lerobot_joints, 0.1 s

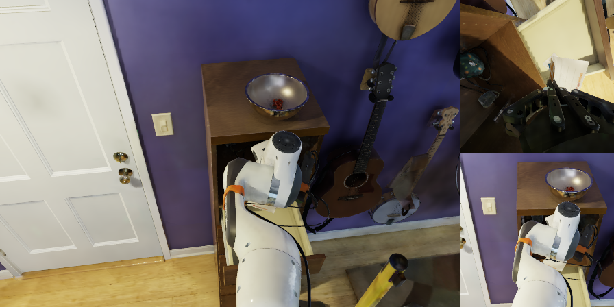R joints -26 -27 16 -131 14 123 -82, 497 -48 409, 31 3 -95, -87 40 -28, 2. Camera -172 119 1278, 70 -5 -71, -7 -100 0
{"j1.pos": -26.3, "j2.pos": -26.5, "j3.pos": 16.4, "j4.pos": -131.0, "j5.pos": 14.2, "j6.pos": 122.9, "j7.pos": -82.3, "grip.pos": 2}

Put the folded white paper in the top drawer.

{"j1.pos": -29.3, "j2.pos": -23.2, "j3.pos": 18.6, "j4.pos": -133.4, "j5.pos": 12.4, "j6.pos": 128.4, "j7.pos": -74.1, "grip.pos": 0}
